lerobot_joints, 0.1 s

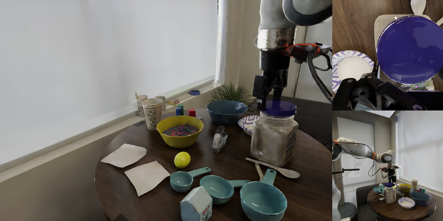R joints -2 -9 4 -117 1 105 9, 501 23 168, -2 2 -100, 10 99 2, 88. Camera 301 620 408, 68 -62 -38, -70 -71 -8
{"j1.pos": -1.9, "j2.pos": -9.4, "j3.pos": 4.0, "j4.pos": -116.5, "j5.pos": 1.2, "j6.pos": 105.5, "j7.pos": 9.1, "grip.pos": 99}

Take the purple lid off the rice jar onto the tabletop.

{"j1.pos": -2.0, "j2.pos": -9.7, "j3.pos": 4.1, "j4.pos": -115.4, "j5.pos": 0.4, "j6.pos": 104.8, "j7.pos": 9.3, "grip.pos": 53}
